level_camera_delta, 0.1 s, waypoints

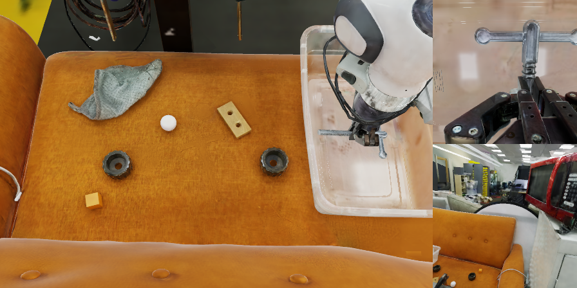R 304 650 359, 6 100 5, -4 6 -100, 11. Camera 675, 0 89 45, 100 0 0

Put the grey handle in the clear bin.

R500500500500500500489
